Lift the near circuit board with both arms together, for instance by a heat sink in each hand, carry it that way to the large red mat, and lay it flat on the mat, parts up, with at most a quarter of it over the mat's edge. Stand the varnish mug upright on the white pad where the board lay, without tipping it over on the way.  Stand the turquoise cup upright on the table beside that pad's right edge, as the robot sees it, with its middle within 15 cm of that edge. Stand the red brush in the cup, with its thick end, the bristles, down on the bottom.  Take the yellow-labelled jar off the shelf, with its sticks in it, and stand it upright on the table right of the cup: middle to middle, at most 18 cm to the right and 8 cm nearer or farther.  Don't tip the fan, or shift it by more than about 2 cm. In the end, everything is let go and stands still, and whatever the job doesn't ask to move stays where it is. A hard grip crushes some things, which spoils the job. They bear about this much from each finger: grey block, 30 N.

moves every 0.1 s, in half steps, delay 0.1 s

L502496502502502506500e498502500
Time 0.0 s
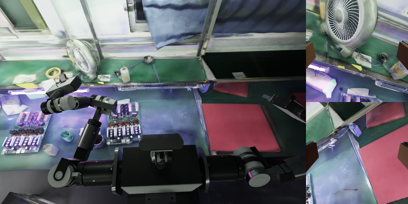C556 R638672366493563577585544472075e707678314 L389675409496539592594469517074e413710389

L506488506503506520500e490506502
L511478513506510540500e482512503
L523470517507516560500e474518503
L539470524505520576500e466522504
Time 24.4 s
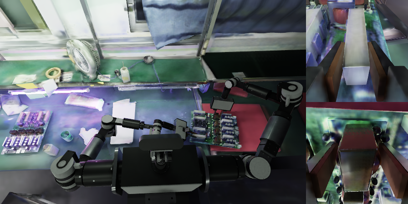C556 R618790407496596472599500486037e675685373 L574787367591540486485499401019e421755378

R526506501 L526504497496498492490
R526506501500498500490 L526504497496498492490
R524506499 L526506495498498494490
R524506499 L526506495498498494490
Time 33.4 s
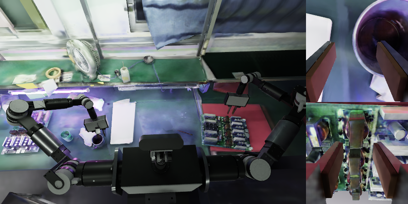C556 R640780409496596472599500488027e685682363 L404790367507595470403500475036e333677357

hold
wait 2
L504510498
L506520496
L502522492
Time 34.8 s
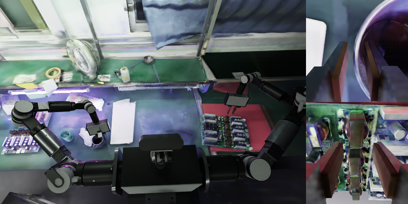C556 R640780409496596472599500488027e685682363 L406799364507595470403500475010e333684360

L500500500
hold
hold
L500488500
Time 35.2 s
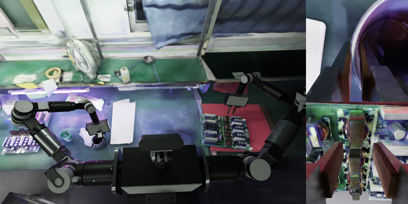C556 R640780409496596472599500488027e685682363 L405799364507595470403500475006e333683360

L500476500
L500460500e485496483
L500448500e481494479
L502446502
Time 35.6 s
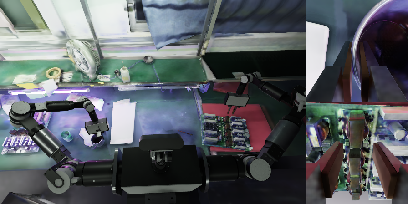C556 R640780409496596472599500488027e685682363 L405793364507595470403499475005e331682357

L502446502
L502470502
L500494502
hold
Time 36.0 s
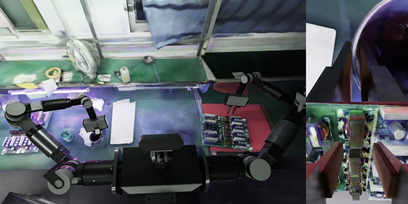C556 R640780409496596472599500488027e685682363 L405784364507595470403500475005e330678355

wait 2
L517500513498492500497e514494511
L558504545494468500497e552478538
L600512587494444500497e597464562
L623518622498432504497e631460572
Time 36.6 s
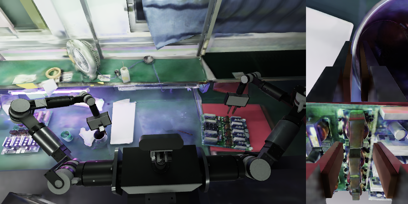C556 R640780409496596472599500488027e685682363 L415785372514594469409500458005e338676360

L626522642502428504497e641466566
L606522633506440502497e628476550
L562514585506464502497e581488528
L523504529502488502497e530498509
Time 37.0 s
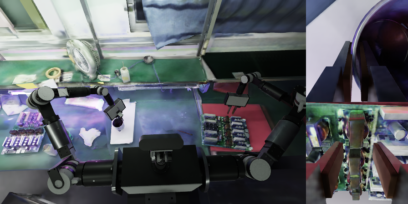C556 R640780409496596472599500488027e685682363 L439789399525595481439500421005e363669372

L504500502
L500502500
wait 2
L500504500
L500508500
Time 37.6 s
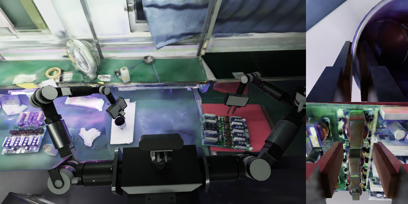C556 R640780409496596472599500488027e685682363 L441789401525595482442500419005e367669373

L500514500
L500516500
L500516500
L500514500
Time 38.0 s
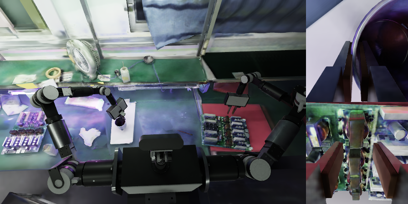C556 R640780409496596472599500488027e685682363 L441792401525595482442500419005e367671374

L500514500
L500516500
L498512500
L498508500
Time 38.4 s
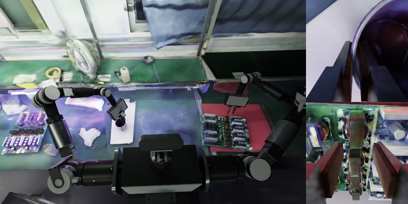C556 R640780409496596472599500488027e685682363 L441795401525595482442500419005e368672375

L500506500
hold
L500502500500500500521
L500502500500500500521
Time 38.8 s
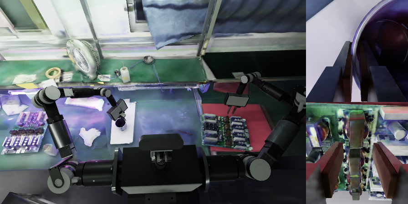C556 R640780409496596472599500488027e685682363 L441796401525595482442500418011e368673375

L500500500500500500507
hold
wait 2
L496490502
L494478504
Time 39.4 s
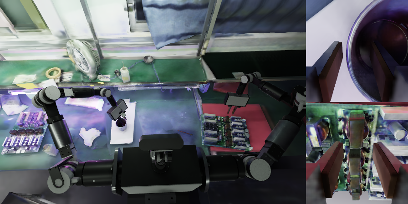C556 R640780409496596472599500488027e685682363 L441796401525595482442500419024e367672375

L492462508
L487450511
L487448511502500500540
L487448511502500500540
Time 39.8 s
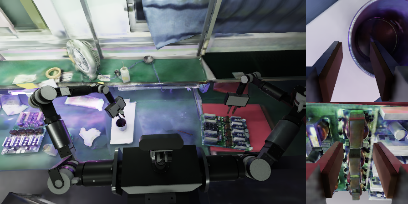C556 R640780409496596472599500488027e685682363 L438787403525595482442499419036e365669372

L494470508500500500527
L500492504500500498510
hold
hold
